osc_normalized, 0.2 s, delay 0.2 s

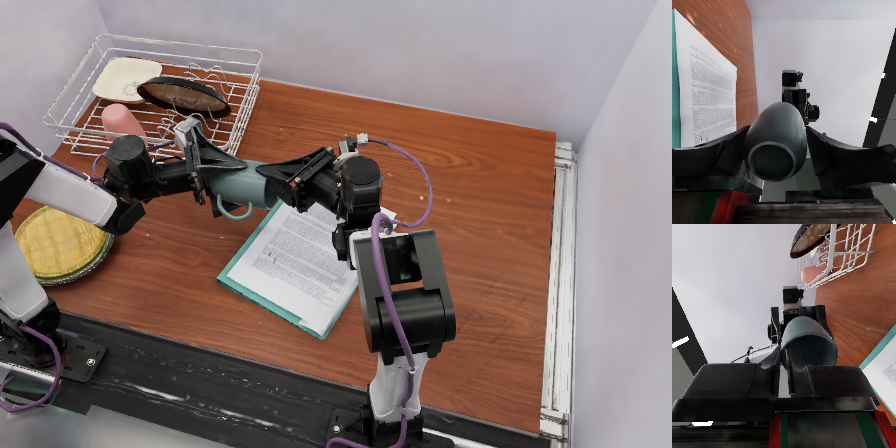R 327 -8 222, 42 91 -1, -2 -1 -100, 7. L 327 39 182, 49 -87 -1, 0 -1 100, 86. Camera -241 -282 945, 56 15 -82, 26 -97 0

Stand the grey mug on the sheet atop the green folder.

[0.000, -0.014, 0.002, -0.050, -0.005, 0.002, 1.00, -0.028, 0.161, 0.012, 0.001, 0.004, -0.002, -1.00]
